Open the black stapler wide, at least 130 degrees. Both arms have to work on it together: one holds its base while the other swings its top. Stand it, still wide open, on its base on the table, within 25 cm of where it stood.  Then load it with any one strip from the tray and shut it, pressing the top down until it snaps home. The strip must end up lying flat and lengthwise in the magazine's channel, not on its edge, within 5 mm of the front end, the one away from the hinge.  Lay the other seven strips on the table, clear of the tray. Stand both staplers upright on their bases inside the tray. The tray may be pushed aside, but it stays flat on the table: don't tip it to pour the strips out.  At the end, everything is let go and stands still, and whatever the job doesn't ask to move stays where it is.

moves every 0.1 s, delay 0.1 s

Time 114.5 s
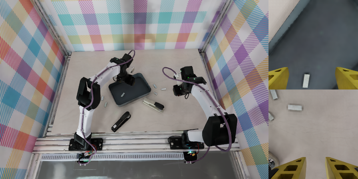C560 R569705368495595532597497522023 L488717389516598508588490454059

L551486467513562497500
L550487465513562497500
L550487463513561496500
L550487462513560495500
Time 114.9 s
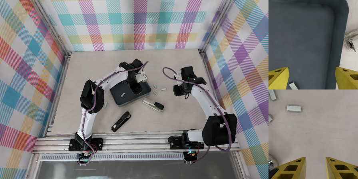C560 R569705369495594533598497522023 L503717376519598504545495411059

L552487461512558494500
L553487461512556494500
L552487464511550493500
L550491466509544494500
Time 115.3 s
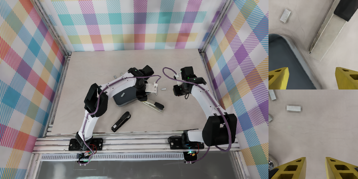C560 R569706369495594533598497522023 L518714362524597502489505401059

L541500470505534497500
L534506474503527498500
L525508480501519499500
L520506484501514499500
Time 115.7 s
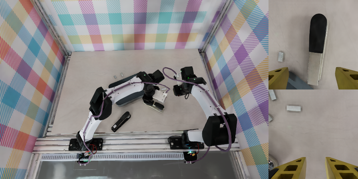C560 R569706369495594533598497522023 L530712352527596500456513411059

L515504491500509499500
L510504495499505498500
L507505498499503499500
L506505498
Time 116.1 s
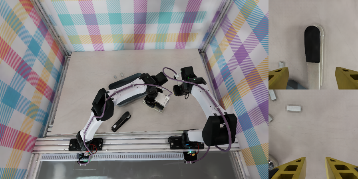C560 R569706369495594533598497522023 L532711349527596500449514415059

L506505498
L506505499
L506505499
L505503499
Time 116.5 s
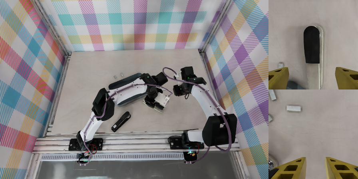C560 R569705369495594533598497522023 L533713349527596499448513416059

L504500499
L504498500
L503498500
L502499500
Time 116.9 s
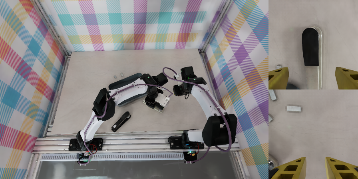C560 R569705369495594533598497522023 L533713348527596497447512416059

hold
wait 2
L502505502498499502500
L504510503497499505500
L504519502494498510500
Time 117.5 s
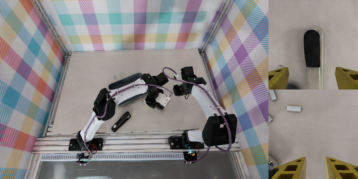C560 R569705369495594533598497522023 L535713349528596498447513416059

L499528498491497515500
L493530494491497515500
L487530491492497514500
L484521490495497511500
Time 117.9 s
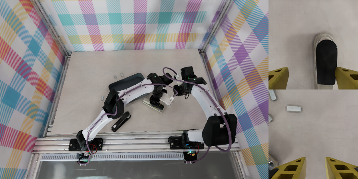C560 R569705369495594533598497522023 L539720351521597493447506415059

L486522491496497510500
L487521492496497509500
L487517495497497508500
L487513497498497507500
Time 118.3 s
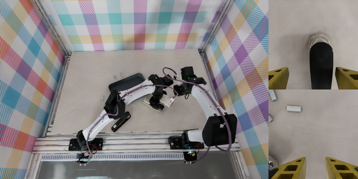C560 R569705369495594533598497522023 L539723350519598492447503415059

L488511497498497506500
L488511498498497506500
L489509498498497506500
L491505500499498504500
